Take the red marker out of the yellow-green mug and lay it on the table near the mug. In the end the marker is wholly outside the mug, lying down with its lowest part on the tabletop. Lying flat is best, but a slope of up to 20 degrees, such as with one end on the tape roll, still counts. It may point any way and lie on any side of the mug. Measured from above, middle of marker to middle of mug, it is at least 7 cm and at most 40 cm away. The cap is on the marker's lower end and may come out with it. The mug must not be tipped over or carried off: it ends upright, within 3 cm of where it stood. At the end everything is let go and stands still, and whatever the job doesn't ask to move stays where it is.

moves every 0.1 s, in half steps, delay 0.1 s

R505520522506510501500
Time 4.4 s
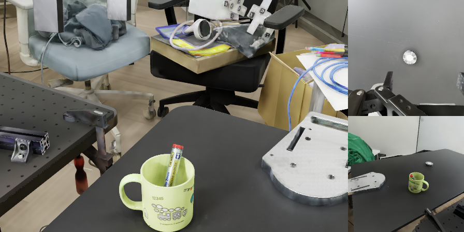C532 R482534338497597477542522588088e385442417

R512540547513520501500
R522568579522532502500
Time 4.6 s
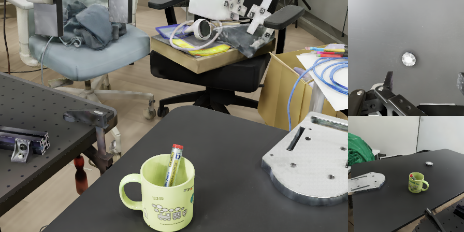C532 R482537341496598480547520586088e386442417

R526578593528542503500
R527586598532546505500
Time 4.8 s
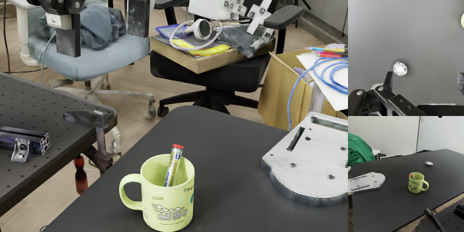C532 R484544350493599490558513580088e390441415

R529584595530548504500
R526578588531548503500
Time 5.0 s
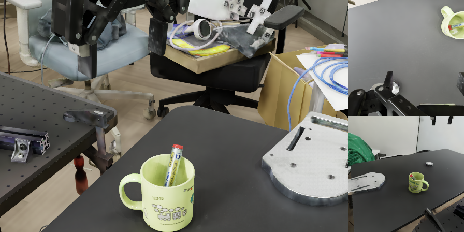C532 R487556363490599506575504566088e397441411

R525576585531548503500
R524572576531548503500
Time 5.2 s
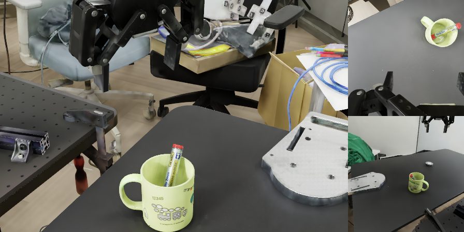C532 R489564372491598520586498552088e402441408

R525572571531546503500
R523568566531546503500
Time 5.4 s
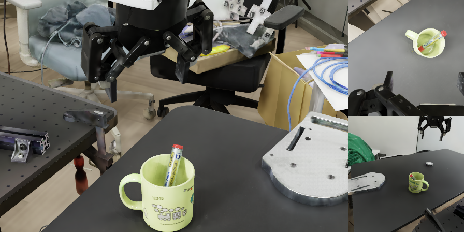C532 R492571380494594532593494536088e407441404

R521564562531548503500
R521558555531548503500
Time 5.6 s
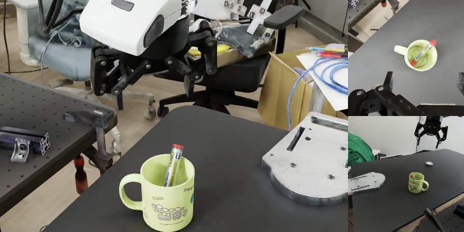C532 R493576385497591541597493522088e411442402

R519556549531548503500
R519552542531548503500
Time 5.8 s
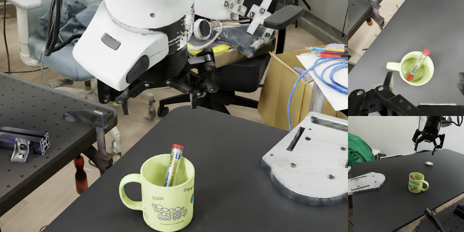C532 R495584392506584553600494498088e418444398

R518552536531548503500
R513540524526540499500
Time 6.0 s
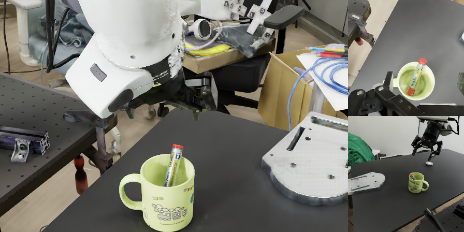C532 R496588395513579559599496484088e421445396

R511530516519532500500
R508514510512522500500
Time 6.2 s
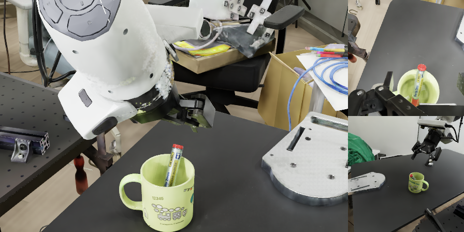C532 R497592397521574564595498470088e425447393

R506510509507512500500
R503504502503506499500
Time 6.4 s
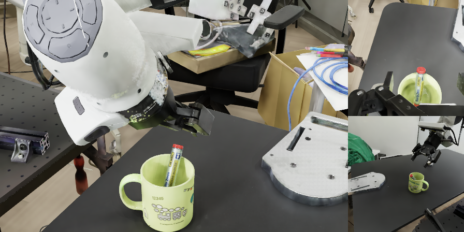C532 R498594398526571565593500463088e427448392

hold
hold
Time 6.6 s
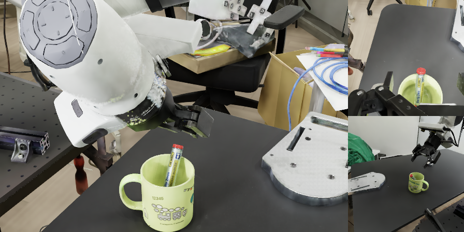C532 R498594398526571565593500462088e427448392

hold
hold
R504514505500502500460
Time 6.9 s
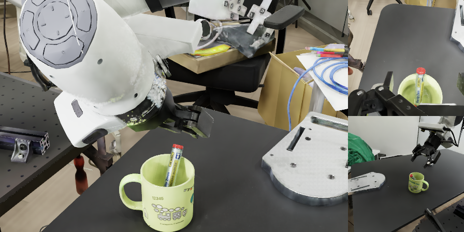C532 R498594398527571565593500462088e427448392

R505528508500504500460
R506544513500504500460
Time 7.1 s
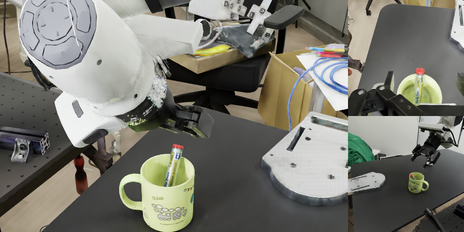C532 R499595399527571565592500461081e428448391

R510546515500506500466
R513542517500504500475
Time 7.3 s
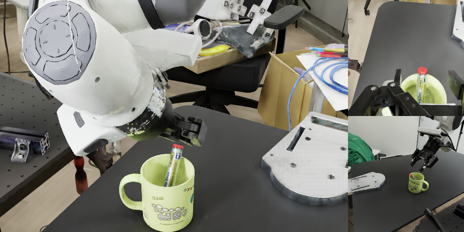C532 R499601401529571565591501459058e432451390

R512542519500502500485
R512534514500502500494
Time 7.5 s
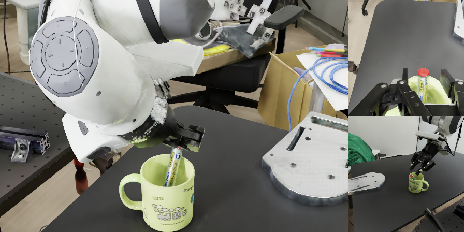C532 R500605403529571564591501458042e436453388

R508526510
R506514506
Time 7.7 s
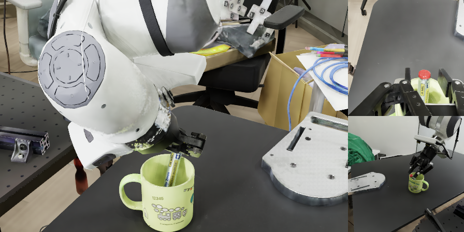C532 R501608404529571564591501458043e438455387

R504510505
R503508502
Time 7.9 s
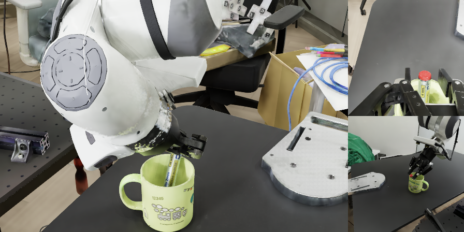C532 R501608404530571564591500458043e439455387

R502504501
hold
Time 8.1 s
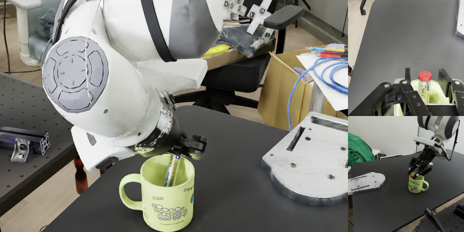C532 R502609404530571564591500458043e439456387

hold
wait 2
R500502500500500500460
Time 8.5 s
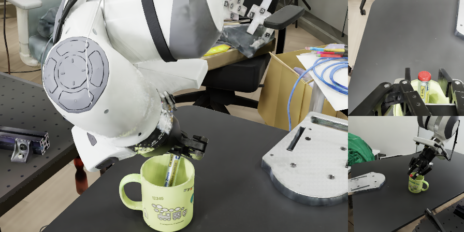C532 R502609404530571564591500458043e440456387

R500502500500500500460
R500502500500500500460
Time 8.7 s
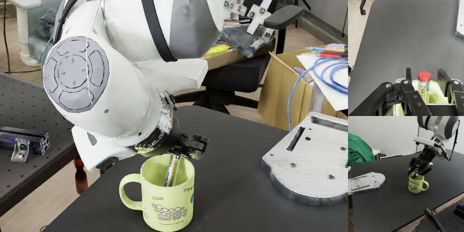C532 R502609404530571564591500458031e440456387

R500500500500500500470
R500500500500500500479
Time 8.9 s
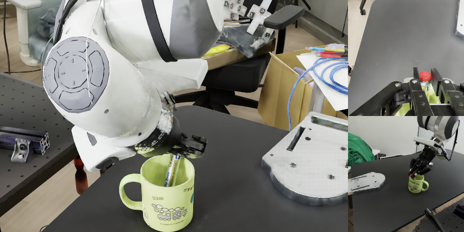C532 R502609405530571564591500458018e440456387

R500500500500500500483
R505482508497500501483
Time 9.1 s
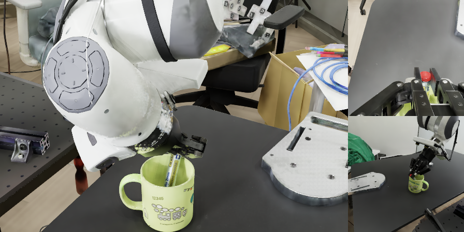C532 R502609405530571564591500458018e440456387

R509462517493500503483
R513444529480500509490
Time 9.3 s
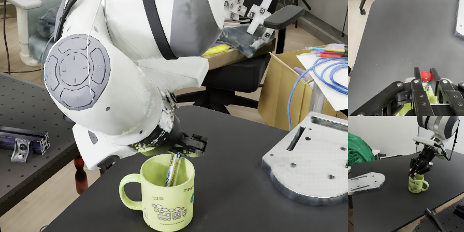C532 R503606405530572563590500457018e437453390

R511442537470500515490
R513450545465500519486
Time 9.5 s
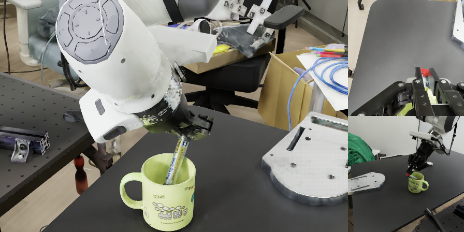C532 R505600409526579555590499457007e432449397

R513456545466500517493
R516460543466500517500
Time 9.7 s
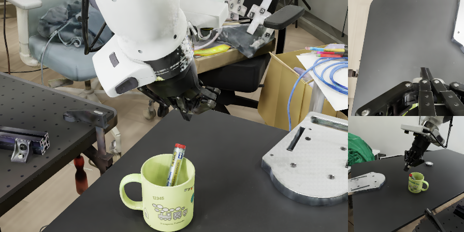C532 R507595414521587544591500458000e427446403

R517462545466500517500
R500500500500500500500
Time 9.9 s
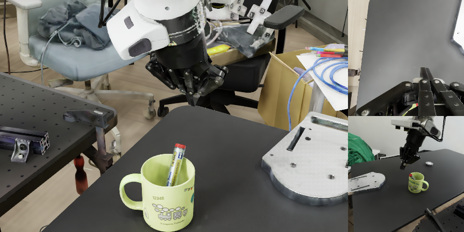C532 R509591419516593534591500458000e424445407

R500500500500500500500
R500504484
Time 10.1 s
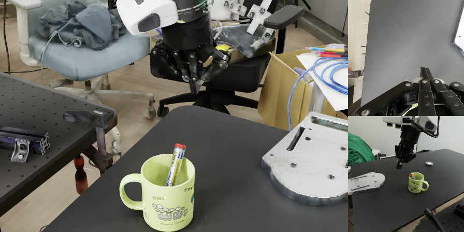C532 R508592418517592536590500457000e423445407

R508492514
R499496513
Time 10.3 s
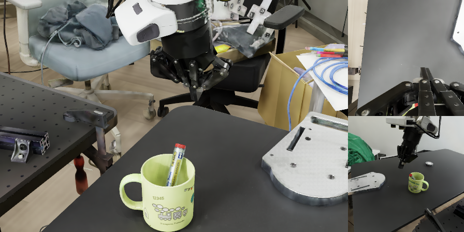C532 R509591419516592535591500458000e424445407

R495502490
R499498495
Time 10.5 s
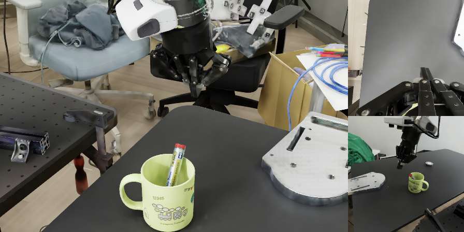C532 R509591420516593534591500458000e423445407

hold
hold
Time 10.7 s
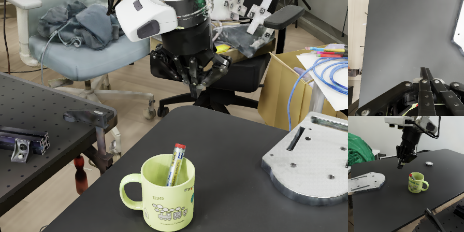C532 R509591420516593534591500458000e423445407

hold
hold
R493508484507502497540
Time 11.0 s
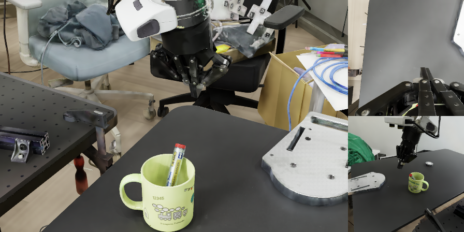C532 R509591420516593534591500458000e423445407

R488514469511506493540
R485526456518508490540
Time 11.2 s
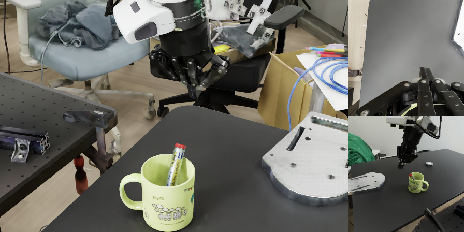C532 R508592418518592536590500457007e423445407

R485530458519508488533
R488536465522510487524
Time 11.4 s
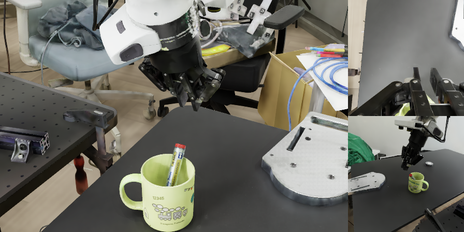C532 R505595412523587543588500453029e425446404

R490538466523510486515
R493546473522508487506
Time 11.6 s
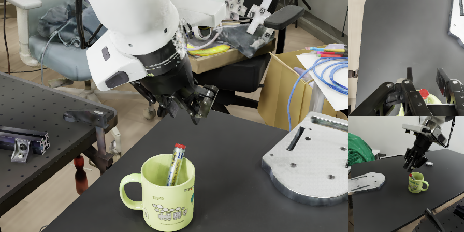C532 R504599409529582549586500449045e429447400

R494550475518508490500
R497542486508504495500
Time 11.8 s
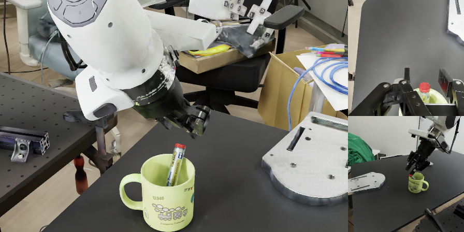C532 R503604406533577554585501447044e433450395

R500532493
R504518500
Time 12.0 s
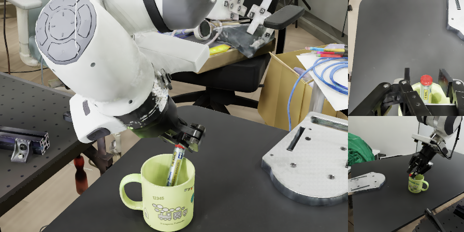C532 R502607405534577554585500447044e436452393

R503516499
R499510497
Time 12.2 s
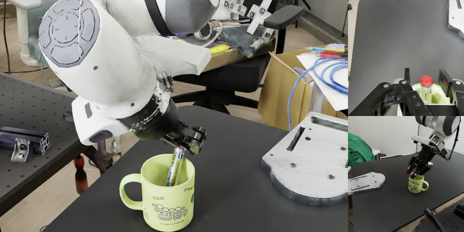C532 R503608406534577554585500447044e437453392

R502506497
R502502497
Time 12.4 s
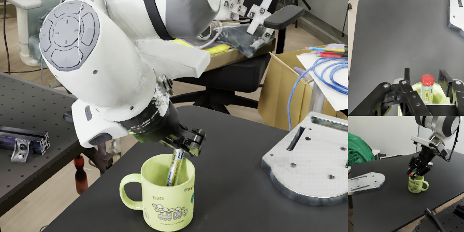C532 R503608406534577554585500447044e438453392

hold
hold
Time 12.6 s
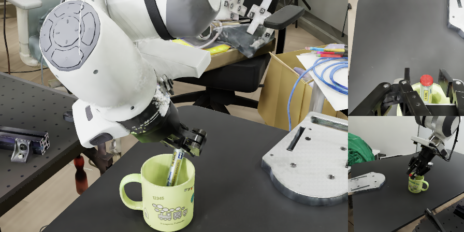C532 R503609405534577554585500447044e438453392

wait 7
R499504497501492498492
R500506493501484498492
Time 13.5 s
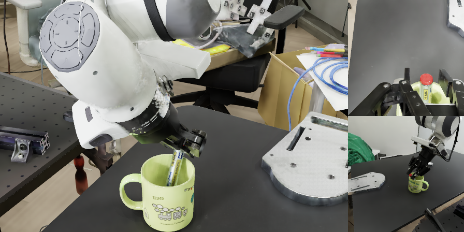C532 R503609405534577554585499447043e438453392

R498506492502486501494
R500502493502492501500
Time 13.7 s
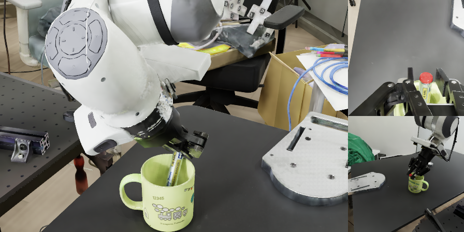C532 R503610404531577556588499453036e439454391

hold
hold
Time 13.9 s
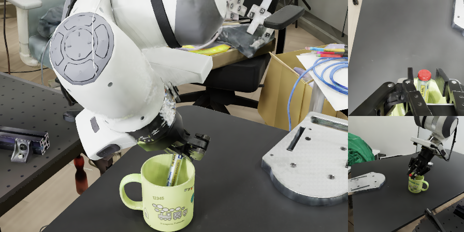C532 R503610404530577557589499454036e440455390

hold
hold
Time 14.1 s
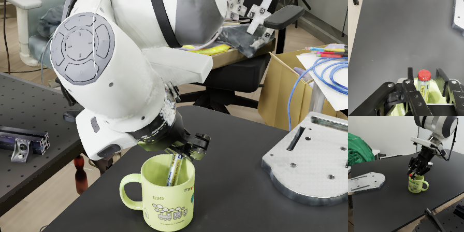C532 R503610404530577557589499454036e439455390

hold
R498500499500500500464
